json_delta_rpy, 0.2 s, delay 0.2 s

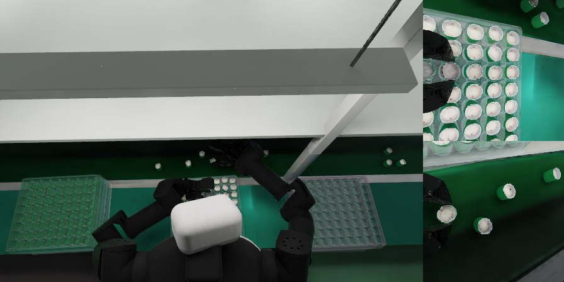R 502 -39 24, 15 48 -86, 96 -29 0, 30. L 316 -13 40, 2 -50 -86, -100 -5 1, 30. Camera 21 -14 1334, 41 -1 -91, -2 -100 0

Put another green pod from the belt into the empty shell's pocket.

{"right": {"position": {"x": -0.5, "y": 0.8, "z": 24.8}, "grip": 0.19}, "left": {"position": {"x": -0.2, "y": 1.8, "z": 24.5}, "grip": 0.21}}
